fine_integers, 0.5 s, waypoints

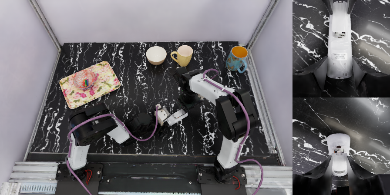R 289 -159 53, 6 -15 -99, -85 -52 3, 26. L 240 -80 19, 49 -80 -35, -85 -53 0, 46. Camera -160 -26 952, 50 5 -87, 3 -100 -4
28872,-15945,5273,26487,-14796,1912,2648,23988,-7951,1854,19257,-10711,13396,4645

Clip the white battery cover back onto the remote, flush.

28786,-15724,5381,26524,-14807,1984,1942,23798,-7878,1675,19414,-10831,13197,2966
